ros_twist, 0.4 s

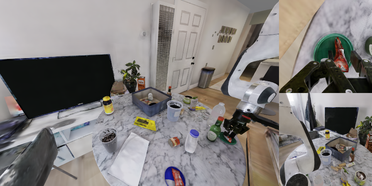R 226 -123 33, 11 40 -91, 75 57 34, 37. Camera 331 531 529, 65 -61 -45, -69 -72 -3

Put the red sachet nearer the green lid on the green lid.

twist: {linear: {x: -0.018, y: -0.016, z: 0.059}, angular: {x: 0.00, y: 0.00, z: 0.00}}
gripper: {position: 0.037}
